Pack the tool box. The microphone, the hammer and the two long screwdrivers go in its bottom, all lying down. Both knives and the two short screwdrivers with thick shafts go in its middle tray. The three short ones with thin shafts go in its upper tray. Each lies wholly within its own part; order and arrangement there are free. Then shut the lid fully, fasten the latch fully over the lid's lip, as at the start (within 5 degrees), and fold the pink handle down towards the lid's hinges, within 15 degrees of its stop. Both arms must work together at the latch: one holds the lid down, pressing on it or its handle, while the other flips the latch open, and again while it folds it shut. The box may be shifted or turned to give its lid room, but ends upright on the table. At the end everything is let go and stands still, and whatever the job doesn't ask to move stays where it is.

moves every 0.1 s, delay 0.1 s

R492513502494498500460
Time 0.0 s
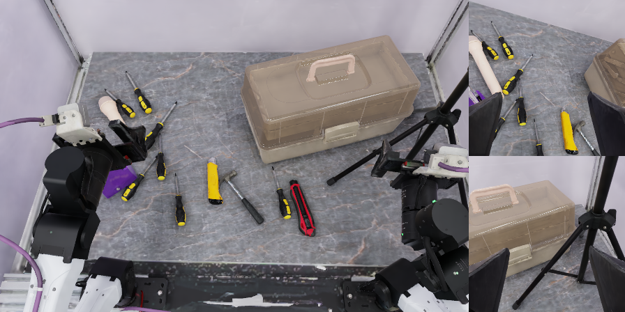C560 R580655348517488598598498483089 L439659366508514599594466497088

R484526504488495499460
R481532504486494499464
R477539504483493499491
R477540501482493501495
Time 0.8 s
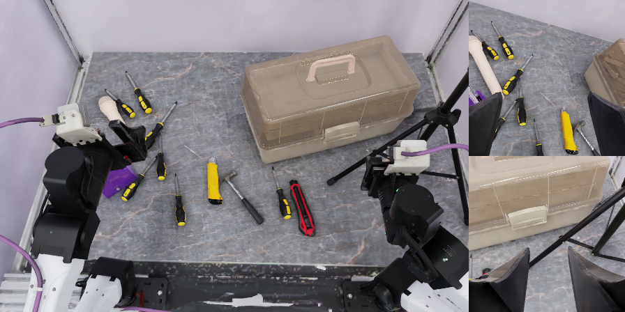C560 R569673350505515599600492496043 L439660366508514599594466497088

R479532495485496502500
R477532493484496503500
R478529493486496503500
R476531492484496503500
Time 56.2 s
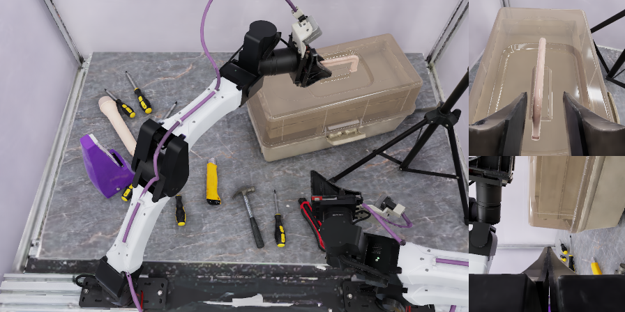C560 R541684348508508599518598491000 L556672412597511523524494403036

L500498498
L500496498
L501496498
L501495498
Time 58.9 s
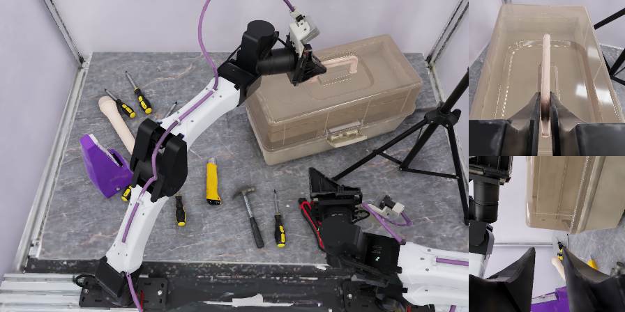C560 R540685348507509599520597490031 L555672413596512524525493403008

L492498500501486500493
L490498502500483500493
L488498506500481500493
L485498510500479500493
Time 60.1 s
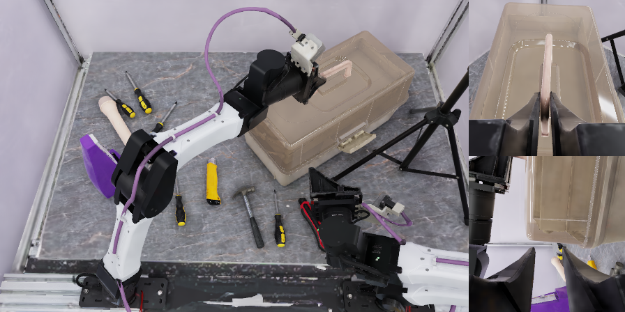C560 R540685348507509599520597490031 L552672406583513555556492418008

L471499524502470500493
L471499523502470500493
L471499523502470500492
L471499522502470500492
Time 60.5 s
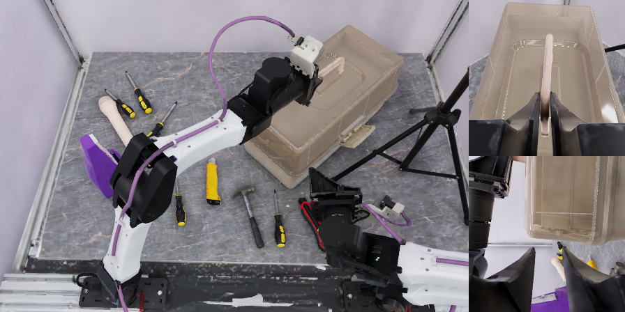C560 R540685348507509599520597490031 L549672407572513568569493428009

L470499521502470501492
L469499520502470501492
L468499520502470501492
L468499520502470501492
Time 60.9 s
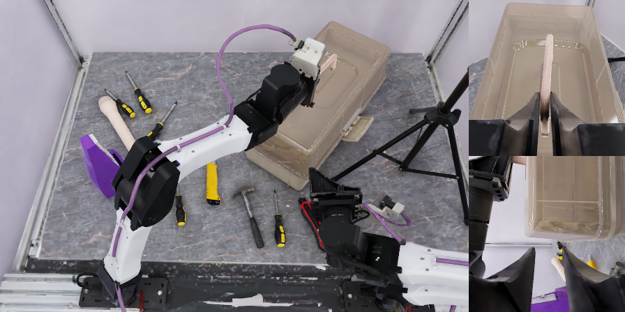C560 R540685348507509599520597490031 L547672408561513578579493439009

L468498519502470500492
L469498519502470500492
L470498519502470500492
L471498519502470501492
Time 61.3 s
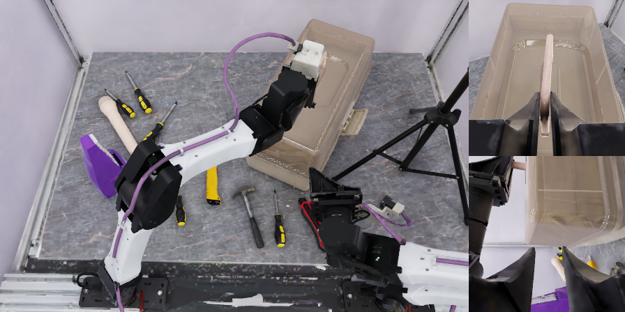C560 R540685348507509599520597490031 L543672409545513588589494455009

L475498519502475501492
L479498520502480500492
L482498520502484500492
L485497519503487500493
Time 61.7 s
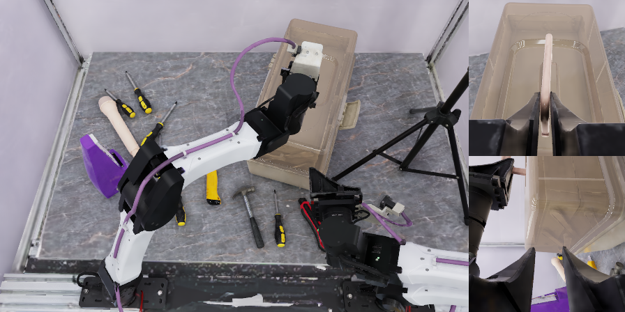C560 R540685348507509599520597490031 L539672409533514593594495467008

L487497519503488500493
L487497518503489500493
L487497517503490500493
L487497513502492500493
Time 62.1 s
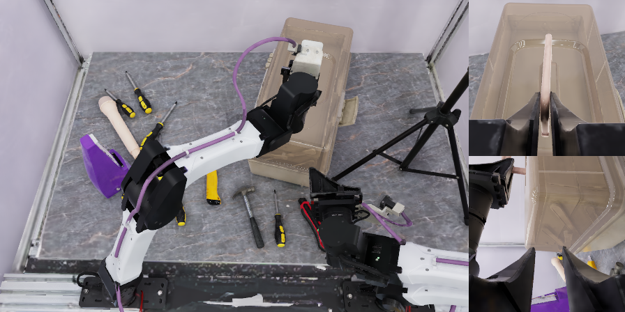C560 R540685348507509599520597490031 L539672411529513595596495471008

L489497510502494500493
L490497508502495500493
L493498506501497500493
L496498504
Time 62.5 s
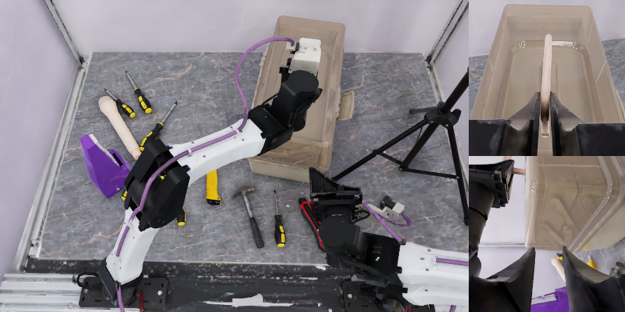C560 R540685348507509599520597490031 L537672414524512596597495477008

L499498501
L502498499
L504498498
L504498497
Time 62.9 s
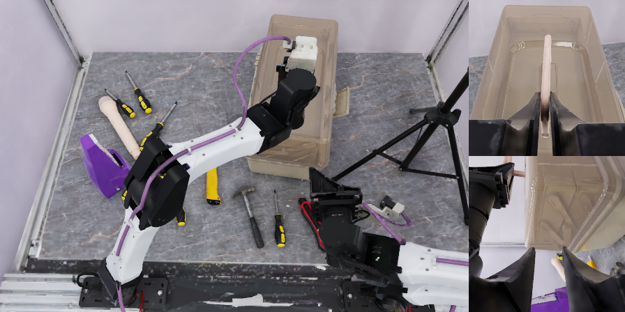C560 R540685348507509599520597490031 L535672415521512597598495480008

L504498497
L504498497
L504498498
L504498498
L504498498
L504498498
R498505504502502500500 L503490498
R496510507503504500500 L502482498
R495514509504505500500 L497479499
R495514510505505500500 L492477500501501497493
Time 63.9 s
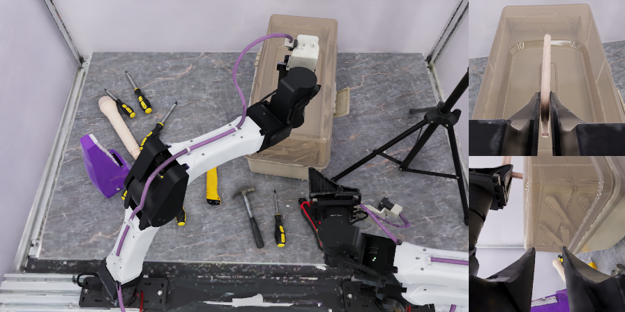C560 R540688349509508599521597490031 L535671415521513597598498479008

R497505509506504503500 L487478501501501496493
R499498508507504506500 L483477501502501496493
R499491506507503508500 L481477501502501496493
R500493505506503506500 L482477500502501496493
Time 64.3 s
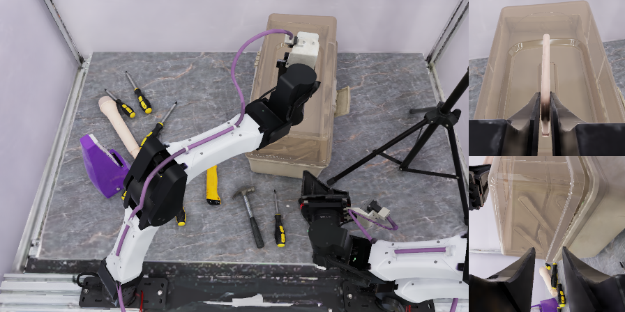C560 R539695351514506599525596491031 L534671416522514597598498478008

R501494505505502505500 L484478497502500496493
R501496505505502504500 L487480495502500496493
R502498504504502503500 L489481494502500496493
R501499504504502503500 L489482494502500496493
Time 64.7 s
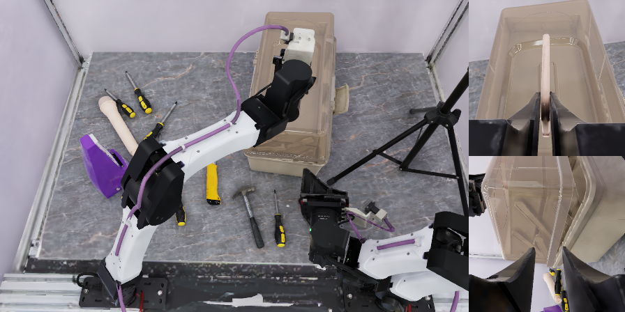C560 R539696353517503599524597493031 L532670417522514597598498478008

R501498504505502503500 L489482494502500496493
R501496503504501504500 L490482494502500496493
R501494501503500503500 L494484495502500497493
R500487500503499505500 L499487496501500497493
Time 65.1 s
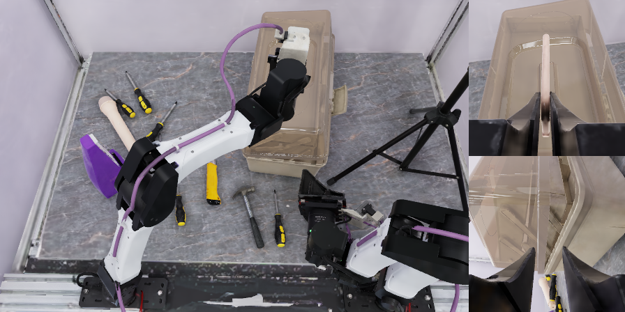C560 R539699354520501598525597494031 L529668417521513597598498479008

R500489500503499504500 L504491497501501497493
R499492499502499502500 L505492497501501497493
R499494499 L505493497501501498493
R499497499 L505493498
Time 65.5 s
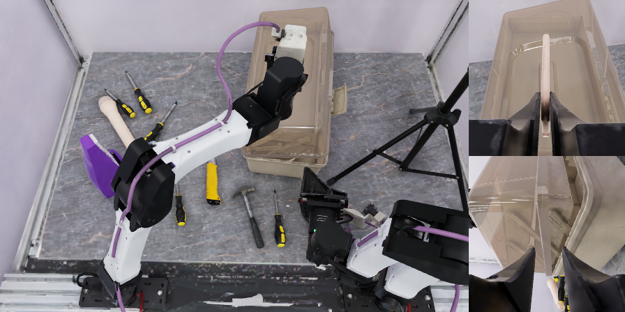C560 R540697354520500598521598496031 L528667417521513597598498479008

L504493499
L502493500
L502493500
L502493500
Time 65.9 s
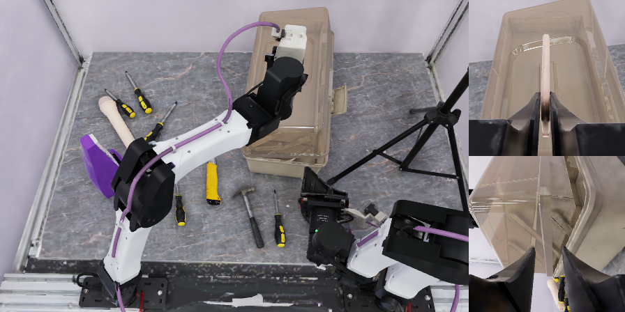C560 R540696354520499598521598496031 L528667417521513597598498479008

L502493500
L502493500
L502493500
L502494500
L502495500
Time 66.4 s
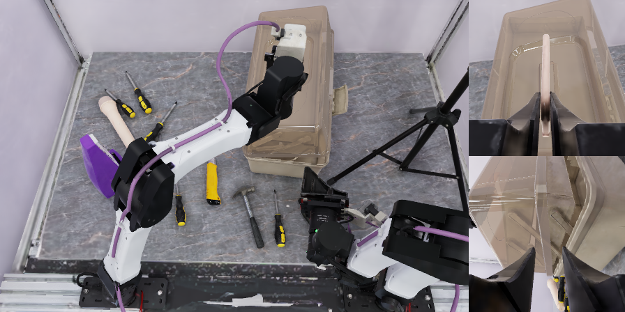C560 R540696354520499598522598496031 L528666417520513597598497480008

L503496500
L503497500
L503496500
L503497500
L503497500
L503497500
L502497500
L502497500
L502497500
L502497500
L502497500
L502498500
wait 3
R500498505500499499500
R501496508499498498500
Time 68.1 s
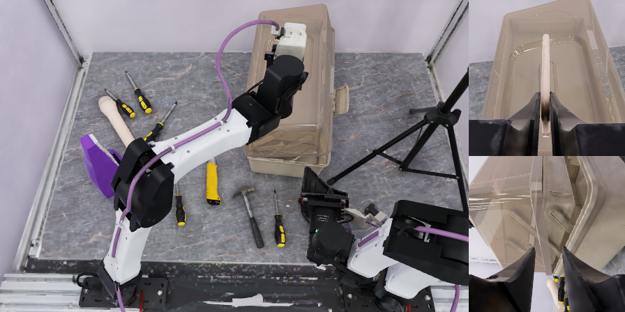C560 R540696354520499598522598496031 L528666417520513597598497480008

R500494510499497497500
R497495508499497498500
R493499507499496497500
R491501507498495496500
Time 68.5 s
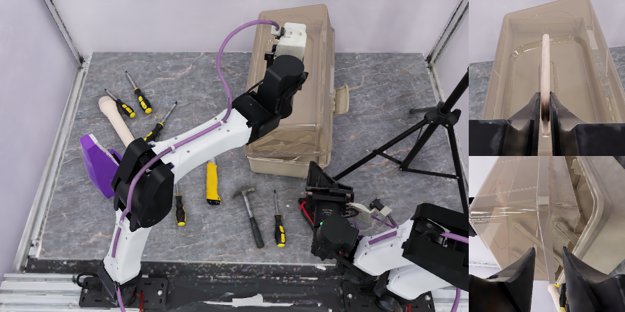C560 R543694357521499598523597496031 L528666417520513597598497480008

R492497509499496497500
R493493510499496498500
R491491509500496499500
R490493506500496500500
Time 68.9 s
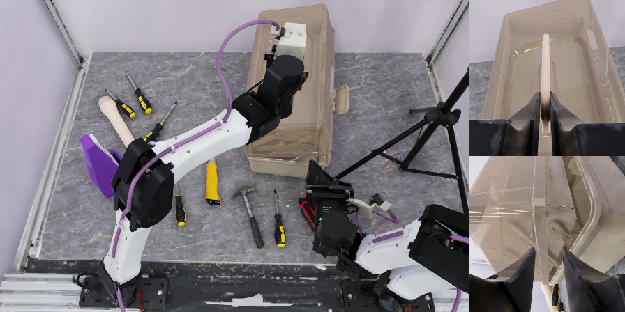C560 R543695358519501598527596494031 L528666417520513597598497480008

R490495504501497500500
R491496503
R492494503
R492494502
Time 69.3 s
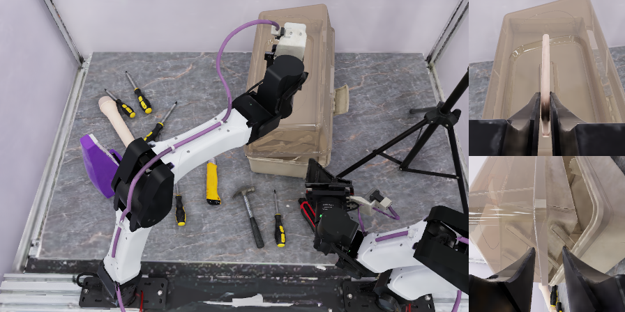C560 R543695359518501598528596494031 L528666417520513597598497480008

R493493502
R495495502
R497497501
hold
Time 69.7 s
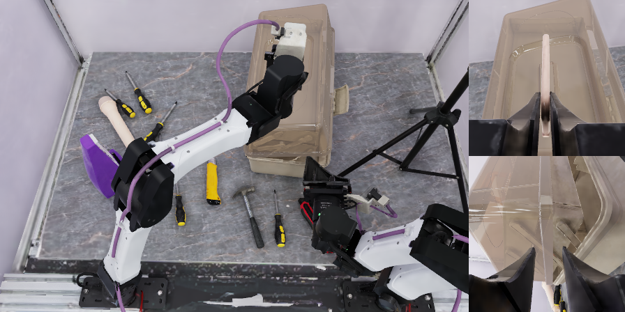C560 R541694360517500599527596495031 L528666417520513597598497480008

hold
hold
hold
hold
